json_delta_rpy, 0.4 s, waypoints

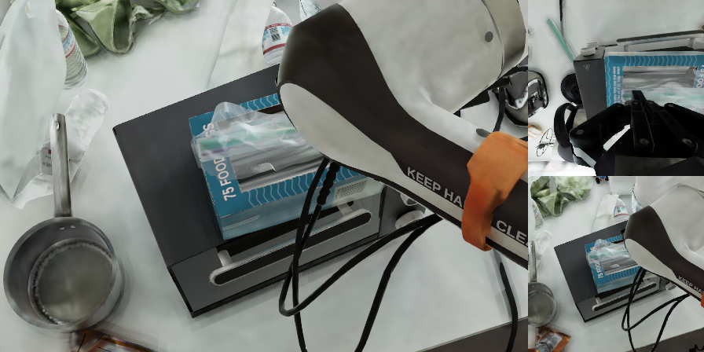R 532 219 351, 1 0 -100, -4 100 0, 3. Camera 224 365 996, 37 -8 -93, -26 -96 -2

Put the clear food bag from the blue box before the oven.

{"arm": {"position": {"x": -6.6, "y": -0.2, "z": 15.8}, "rotation": {"roll": -0.1, "pitch": 0.3, "yaw": 0.1}, "grip": 0.00}}
